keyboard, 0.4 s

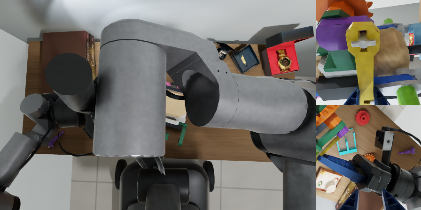R -115 470 4, -28 96 -10, -76 -28 -59, 25. L -80 616 42, 100 -4 7, 3 99 11, 14. Camera 858, -4 100 6, 100 4 0

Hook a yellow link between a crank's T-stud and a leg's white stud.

L> f2 k2 j1 x14
